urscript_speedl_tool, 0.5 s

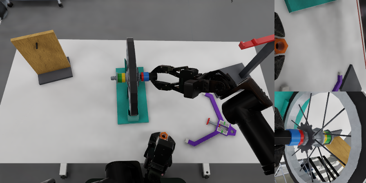R 80 700 392, -82 46 35, -4 -66 75, 28. L 128 830 195, 29 59 75, 93 0 -36, 36. Camera 861, 2 90 42, 100 -3 0

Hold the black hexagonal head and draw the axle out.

speedl(in_tool([0.000, 0.000, 0.000, 0.00, 0.00, 0.00]), a=5) # right
rq_move(255) # right
speedl(in_tool([0.042, -0.037, -0.068, -0.09, 0.00, -0.19]), a=5) # left
rq_move(123) # left
